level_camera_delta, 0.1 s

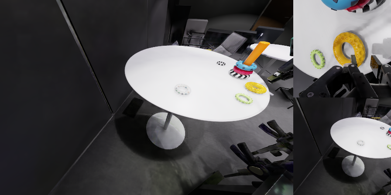R 659 273 397, -62 78 -8, 78 63 8, 30. Camera 328, 1 73 69, 100 -1 0

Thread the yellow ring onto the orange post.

R499497494501499498501
